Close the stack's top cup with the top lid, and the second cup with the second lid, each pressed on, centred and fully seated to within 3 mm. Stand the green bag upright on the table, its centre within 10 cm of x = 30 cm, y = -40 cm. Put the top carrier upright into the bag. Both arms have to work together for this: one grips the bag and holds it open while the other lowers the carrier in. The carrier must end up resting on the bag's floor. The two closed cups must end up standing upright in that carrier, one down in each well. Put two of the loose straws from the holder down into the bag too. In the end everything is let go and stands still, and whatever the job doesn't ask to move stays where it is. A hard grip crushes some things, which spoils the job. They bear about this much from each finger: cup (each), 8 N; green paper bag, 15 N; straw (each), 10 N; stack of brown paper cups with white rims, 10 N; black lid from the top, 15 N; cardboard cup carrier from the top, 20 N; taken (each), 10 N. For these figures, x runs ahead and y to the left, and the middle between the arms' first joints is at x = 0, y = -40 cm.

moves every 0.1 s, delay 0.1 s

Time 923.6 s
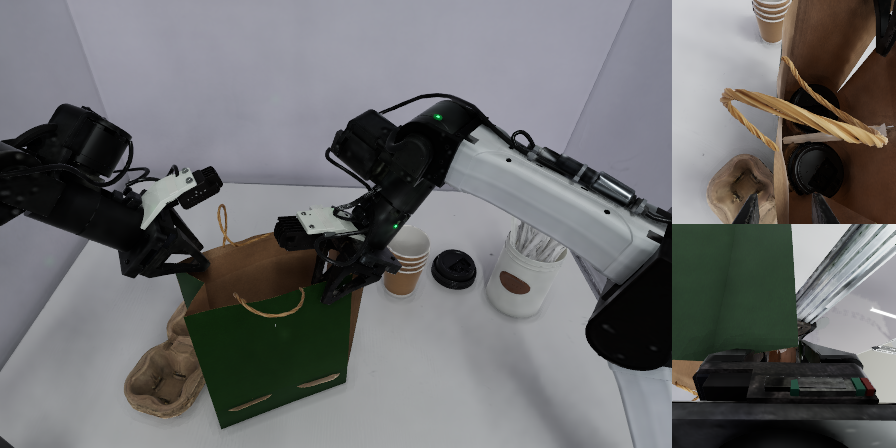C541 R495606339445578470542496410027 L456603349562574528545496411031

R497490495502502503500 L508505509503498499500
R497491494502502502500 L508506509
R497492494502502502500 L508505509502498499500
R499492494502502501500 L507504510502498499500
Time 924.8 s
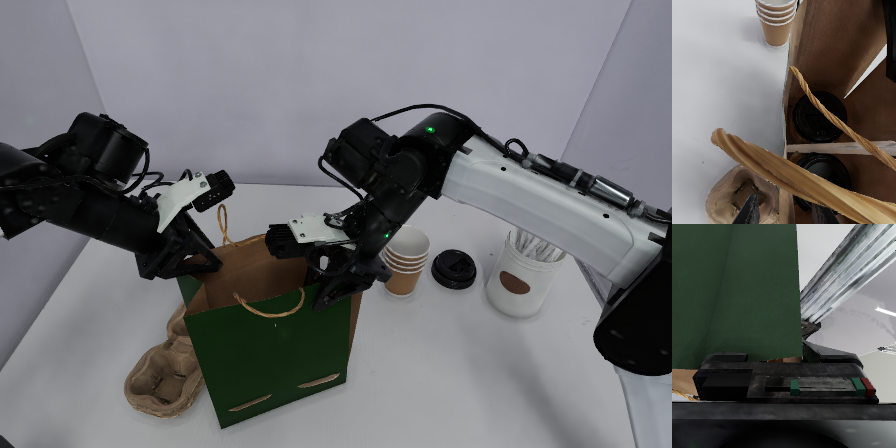C541 R492608338443577472541498409023 L459606352562573530546497411027

R501495498500500500487 L501500502501500500484
R499503500
R499503501
R498503501
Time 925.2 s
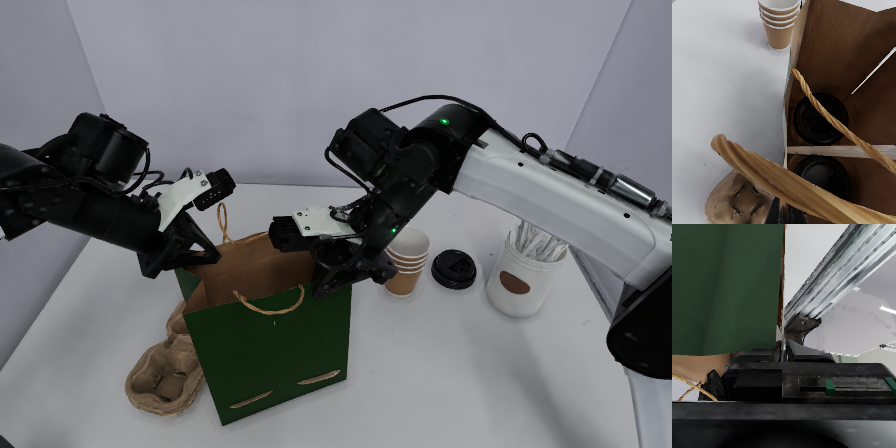C541 R493605337442577474540499408003 L459605353562572531547497412003

R498503501
R498503501
R498503501
R498502501
R498502501
R498502501
R498502501
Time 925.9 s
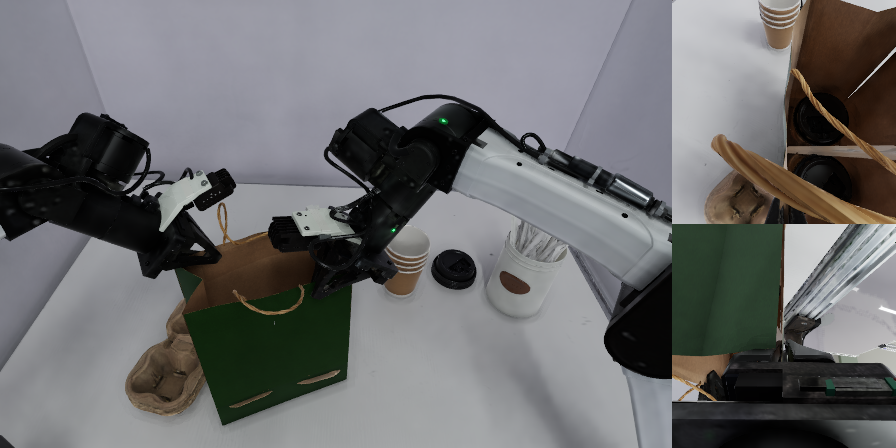C541 R493605337443577473540498408003 L459606353562572531547498412003

R499502501
R499501501
R499501501
R499501501
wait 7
